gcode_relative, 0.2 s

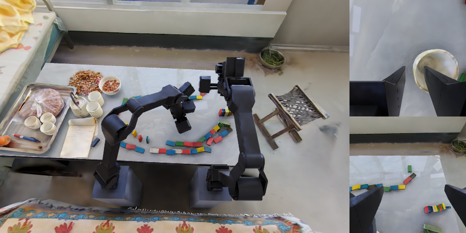R 349 -227 273, 76 0 -65, 0 -100 0, 86. L 287 -79 44, 3 -23 -97, -94 -34 5, 26. Camera -149 -39 845, 50 -1 -87, 2 -100 2

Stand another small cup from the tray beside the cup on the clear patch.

T1 G91 G1 X0.0 Y0.0 Z0.0 A0.0 B0.0 C0.0 S86.0
T2 G91 G1 X-0.7 Y-0.1 Z11.8 A-0.1 B-0.1 C-0.1 S25.4
